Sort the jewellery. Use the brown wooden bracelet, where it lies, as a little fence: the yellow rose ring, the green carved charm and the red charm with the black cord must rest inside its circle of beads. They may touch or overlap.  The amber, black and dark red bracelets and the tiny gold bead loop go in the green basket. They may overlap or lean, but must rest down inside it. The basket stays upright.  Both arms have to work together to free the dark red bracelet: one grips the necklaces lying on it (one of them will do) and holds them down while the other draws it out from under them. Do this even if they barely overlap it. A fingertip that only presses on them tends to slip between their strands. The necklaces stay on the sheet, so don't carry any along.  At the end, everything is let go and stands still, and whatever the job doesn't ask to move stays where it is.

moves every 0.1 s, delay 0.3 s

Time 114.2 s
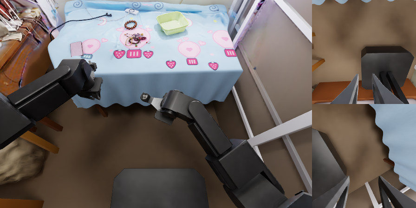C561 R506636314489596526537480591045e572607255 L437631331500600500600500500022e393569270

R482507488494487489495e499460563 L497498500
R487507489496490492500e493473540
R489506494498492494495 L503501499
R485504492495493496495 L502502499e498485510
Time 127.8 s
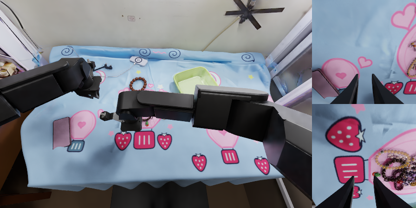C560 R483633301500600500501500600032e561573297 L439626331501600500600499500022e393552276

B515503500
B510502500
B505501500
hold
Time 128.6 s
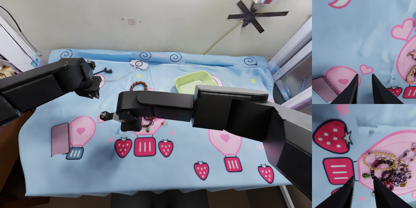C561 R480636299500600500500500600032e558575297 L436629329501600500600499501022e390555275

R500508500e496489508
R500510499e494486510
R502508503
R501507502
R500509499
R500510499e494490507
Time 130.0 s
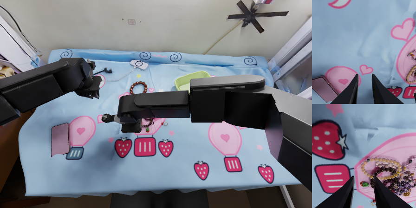C561 R478643300498600500501500600032e554569301 L436629329501600500600499501022e390555275

R500508501
R501509500
R501510499
R501511498
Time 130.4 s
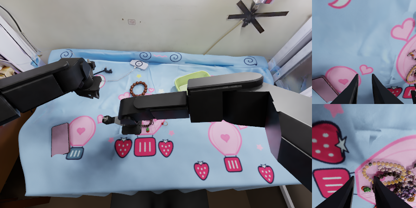C561 R478646300499600501501499600032e552568301 L436629329501600500600499501022e390555275

R501510498e495499500
R501511497e495500500
R502510497
R501508499
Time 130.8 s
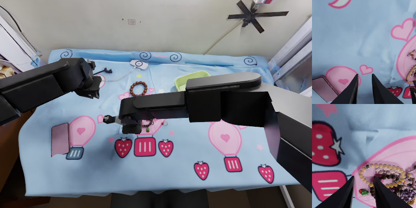C561 R478648301499600501501499600032e551568301 L436629329501600500600499501022e390555275

R502507498
R501506498
R500506498
R500506498
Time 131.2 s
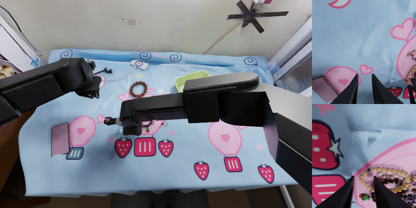C561 R478650301499600501501499600032e550568301 L436629329501600500600499501022e390555275

R501507497
R501507496
R501508496
R501508495
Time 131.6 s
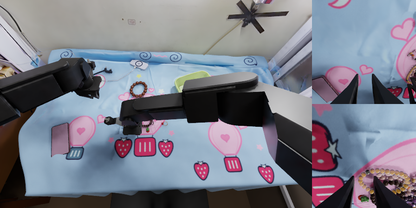C561 R478651301499600501501499600032e550568301 L436629329501600500600499501022e390555275

R501508494
R501508494
R500500500500500500500
hold
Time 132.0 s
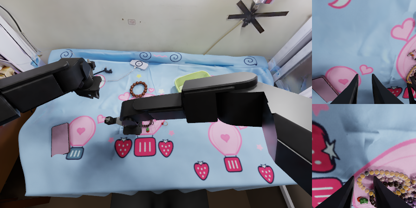C561 R478651302499600501501499600032e549568301 L436629329501600500600499501022e390555275

R500499500
R501501498
R502501495
R504502493498499499500
R504501492
R503502495499499500469
R502502495499500500469
R502502496499500500482
R502502497499500500495
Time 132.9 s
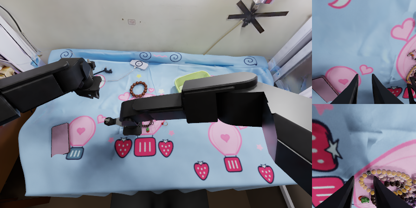C561 R478651300500600501500499600018e549568301 L436629329501600500600499501022e390555275

R502502497499500500495
R502501498499500500495
R502501499
R502501499
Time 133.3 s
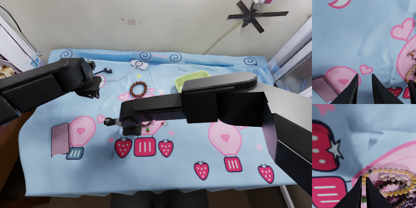C561 R478651300499600500499500600006e549568301 L436629329501600500600499501022e390555275

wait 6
R498490502
R495479504
R497469507
R501462512
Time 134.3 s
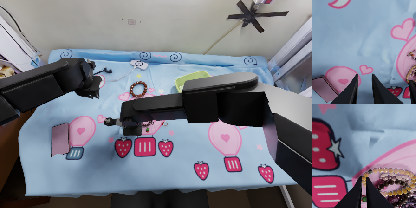C561 R479651299500600499499501600006e550568301 L436629329501600500600499501022e390555275

R514469516 Le500494504
R524480518 Le500493505
R531487519 L498498501
R531488521e527477509 L499497502
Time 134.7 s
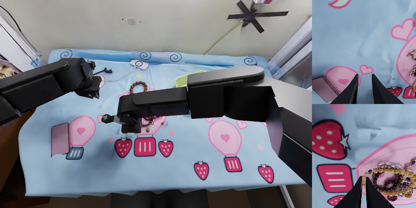C561 R480640301500600499499501600006e555564304 L437629329502600500600498501022e390555275

R529487521e525475509
R531487522503499499495
R532490519 L501499501
R531491518
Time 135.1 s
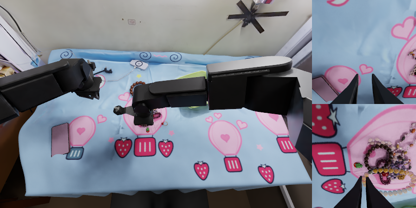C561 R492636307500600499500501600006e566558306 L436629329501600500600499501022e390554276

R530489520 L512503499499504500500e506497509
R530489521 L523504500499508500500e512499515
R531491521 L534505501500511500500
R531492522 L544506501500513499500
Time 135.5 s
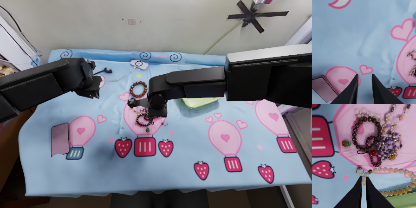C561 R505634313500600498500502600006e576552307 L436629329500600500600500500022e391553277

R531493522 L547507499499514498500
R532493524 L544506500500513499500
R534495526 L540506501500512500500
R535497527502502499495 L541507500499512499500
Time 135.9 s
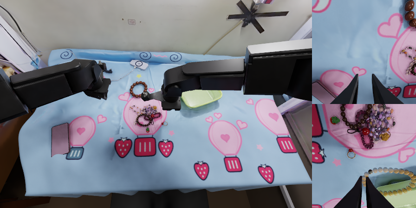C561 R516632318499600498498502600006e585547306 L448631329500600500599500485022e396554282

R536498527503502499495 L540507502500512499500
R536498526503502498495 L537508503500511500500
R537498527503501498495 L536508503499511501500
R536497528502501498495 L537508503500511501500
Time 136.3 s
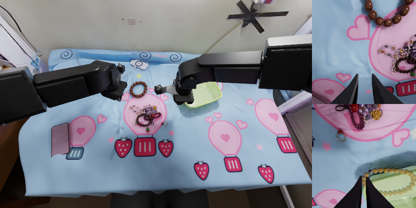C561 R528631325498600497499503600006e592543304 L463633329501600500595499469022e404557288

R537497528502502498495 L538507503500511500500
R537497529503502498495e512494495 L537508502500511500500e531500518
R538498527503502497495e512496495 L536508503500511501500e532499518
R534498526503503499495 L535506504499511501500
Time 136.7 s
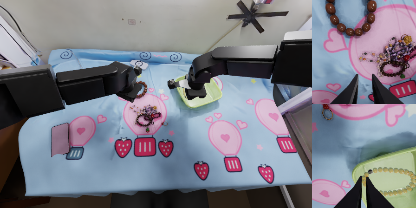C561 R540631331497600497498503600006e598540303 L476635329501600500589499454022e414558294

R523498519 L524505503500506500500
R519498516 L519507502500504501500
R515497515 L518508502499505501500
R517496517 L521508503500505500500
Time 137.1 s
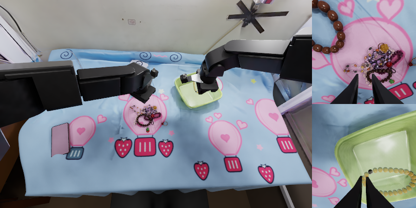C561 R552632338499600498499502600006e601539301 L489636329501600500581499442022e423559299

R516495516 L519504503501504500500
R511495513 L513505503
R507496510 L511506503
R504496508 L512506502
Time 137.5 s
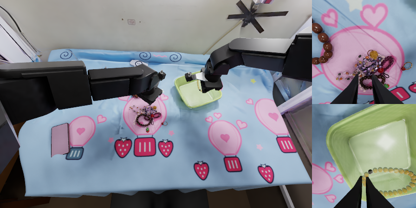C561 R556632340498600498499502600006e602538301 L494638329501600499578499437022e428560301

R504496508 L511507501e514499505
R504496508 L510508500e513499504
R504496508 L510506500
R503496506 L510503502
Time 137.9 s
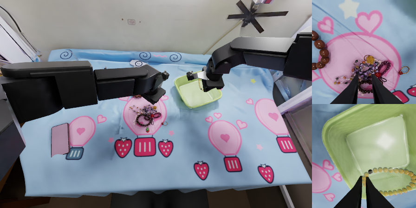C561 R556632340499600498500502600006e602538301 L497640330501600501577500436022e432560302

R501498503 L507503501
L504503501
L503503501
L504502501
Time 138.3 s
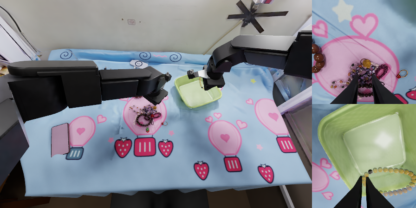C561 R557631342500600500500500600006e602537301 L498641330500600500577500436022e434560302

L504502500
L503501499
hold
hold
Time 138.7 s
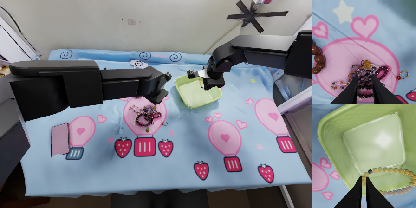C561 R557631342500600500500500600006e602537301 L499641330500600500577500436022e435560302

hold
R500511501 L500506499499495500500
R499522501 L501511499499489500500
R500531498 L502514498499486499494
R494534492497499500495 L504515494498487499494
R494529491496499500495 L502512495499490499500
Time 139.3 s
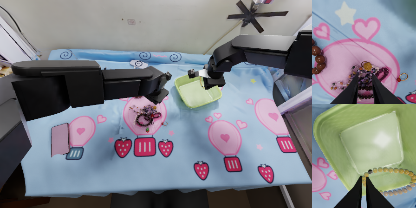C561 R559632345500600503501497600006e601539301 L499642332499600501581502442022e436561302

R497523494 L502508498499494499500
R498520496 L501506497499497499500
R498520493 L501505498
R496518492 L502505497
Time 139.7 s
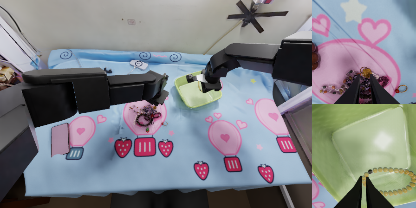C561 R558641345499600501500499600006e597543302 L499647331499600501588501453016e438565301

R496515493 L502506497
R495515493 L502506497
R496514492 L501505497
R496512491 L501506497
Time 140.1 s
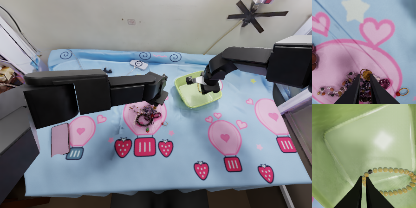C561 R559645346500600501501499600006e595545303 L499648331499600501589501454016e438566300

R496509492 L501507497
R495507493 L502506497
R495507493 L501505496
R496505494 L501502498
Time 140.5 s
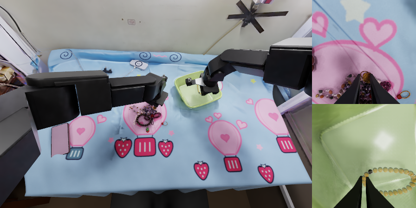C561 R559647345500600501501499600006e594546303 L499650331500600501589501454016e439567300

R498503497 L501502498
L501502498
L502502497
L502501497
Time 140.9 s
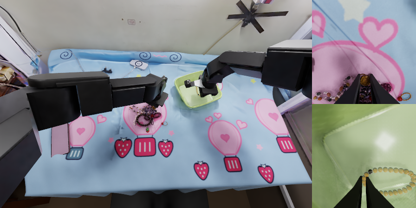C561 R558648344500600500500500600006e593547303 L499650331499600501589501455016e439567300

L501501498
hold
R500500500500499500514 L500500500500499500484
R500500500500499500512 L500500500500499500484
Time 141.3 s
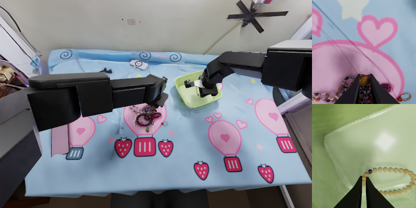C561 R558648344500600500500500600006e593547303 L499651330500600500589500455016e439568299

R500500500500500500510 L501500499499500500487
L501500500500500500487
L500500500500500500487
hold
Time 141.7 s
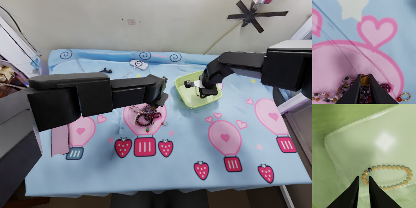C561 R558648344499600500499500600016e593547303 L499651330500600500589500455014e439568299

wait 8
R500488500 L500492503
R501475500 L501484505
R497464500 L503477506
R501456507 L505472506
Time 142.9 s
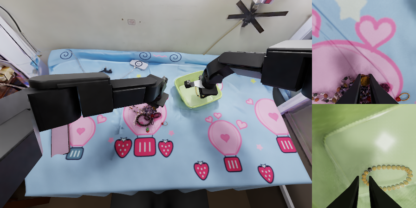C561 R558648343501600499499501600016e594546303 L500651330500600499589500455014e439567300

R500465507 L503478506
R498478503 L500488504
R498486500 L498495503
R500486502 L499495503
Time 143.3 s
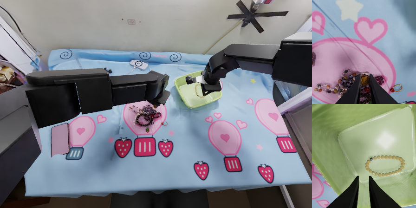C561 R558637343500600499499501600016e598542302 L501645330500600499589500455014e439565301

R501484505 L499495503
R501484505 L499495503
R501487504 L499495503
R501490503 L499496502
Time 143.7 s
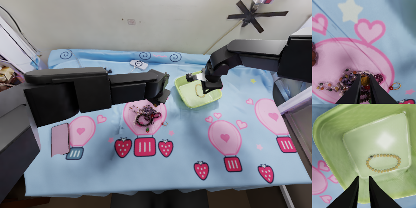C561 R557634342500600498499502600016e600539302 L501645330500600499589500455014e438565301

R501492504 L500498501
R501492504
R501492504
R501492504
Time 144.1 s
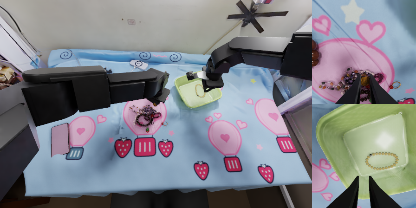C561 R557633342500600498499502600016e600538302 L501643331500600500589500455014e438564301

R501494503
R500498501
hold
hold
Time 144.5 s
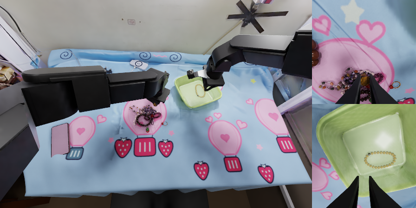C561 R557631343500600499499501600016e601538302 L501643331500600500589500455014e438564301

L491498508
L483495516
R488500494500501500500 L473493525
R477500489501503500500 L469494529501497501490
R467501482500502501500 L468496528500497501490
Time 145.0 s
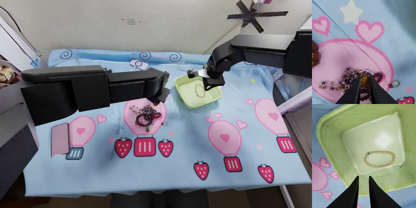C561 R557631343500600499499501600016e601537301 L500642332502600499588498453014e436563301

R463503478499502501500 L469496527
R462507475498502500505 L468496528501497502490
R457507473498501501505 L468495528501497502490
R456505475498501502505 L468498527
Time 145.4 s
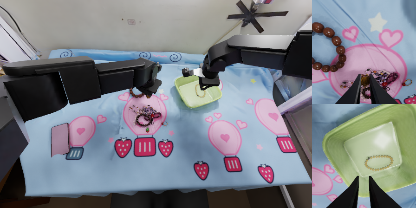C561 R550629341501600502508498600016e600538302 L490639341502600499588497453014e431558302

R460505475498502502500 L467500528500498502490
R461506476499502501500e486523500 L470507525500497502490
R460506475498502501500e484523500 L472512522501496502490
R458506475498502502500 L483510512500497501490
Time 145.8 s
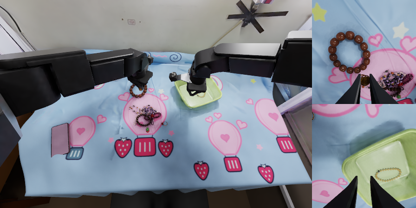C561 R537629334501600502514498599021e597543302 L481637350502600499588498452014e429555303

R460505477499502501500 L492506504
R460505476499502501505 L499504500
R460507474498502502505 L500504500
R460508474498501502500 L499504500
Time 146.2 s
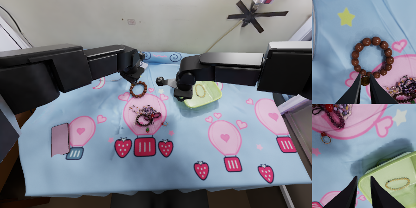C561 R524630328501600502520498598021e591549303 L474639356501600500589499455014e429554303

R462509476499501501500 L500503499
R462510477499501500500e468511505 L502502499
R462510477499501500500e466509505 L502502499
R464511476499500500500 L502501500
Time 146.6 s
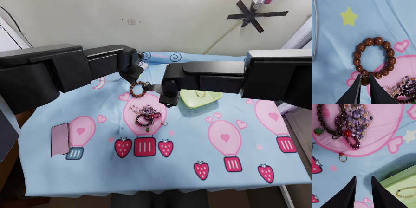C561 R511631321500600501526499597025e582554304 L473639356500600500590500456014e429554303

R466510479500501500500 L502500500
R479511482
R482513484499500499500
R485514490e478502502
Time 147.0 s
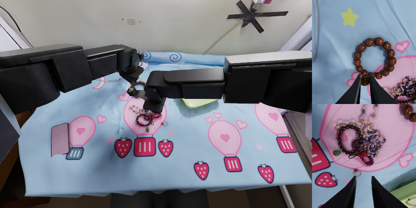C561 R497633315499600502530499595025e572557306 L473640357500600500590500456014e429554303

R484515489500501499500e476501502
R485511489
R489507496
R492509498
